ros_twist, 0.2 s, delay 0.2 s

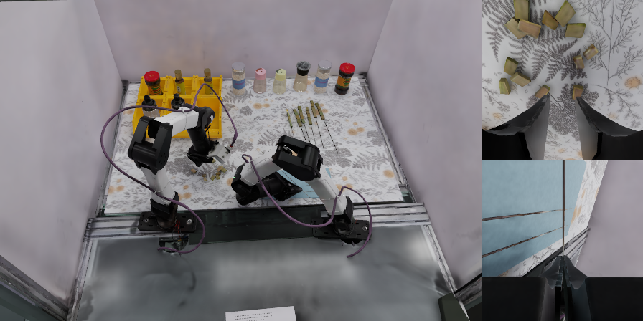R 135 -156 46, 54 -72 -43, 27 -34 90, 1. L 231 204 56, -12 -22 -97, -91 40 2, 28. Camera -593 17 1155, 61 3 -79, 4 -100 0

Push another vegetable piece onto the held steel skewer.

right_twist: {linear: {x: 0.000, y: 0.000, z: 0.000}, angular: {x: 0.00, y: 0.00, z: 0.00}}
right_gripper: {position: 0.000}
left_twist: {linear: {x: 0.000, y: -0.002, z: -0.006}, angular: {x: -0.01, y: 0.02, z: 0.00}}
left_gripper: {position: 0.028}
